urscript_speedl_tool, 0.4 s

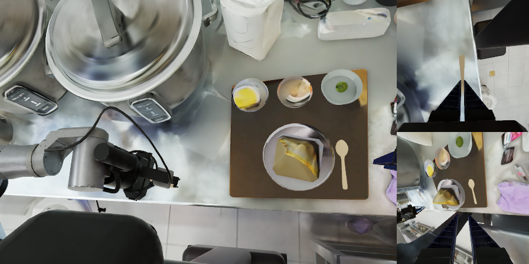R 224 660 105, -46 86 21, 82 50 -26, 26. L -314 790 97, 16 98 -7, -22 -4 -97, 9. Camera 851, -22 93 28, 97 23 0

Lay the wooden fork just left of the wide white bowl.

speedl(in_tool([0.000, 0.000, 0.000, 0.00, 0.00, 0.00]), a=5) # right
rq_move(191) # right
speedl(in_tool([0.303, -0.155, 0.047, 0.26, 0.18, 1.52]), a=5) # left
rq_move(255) # left
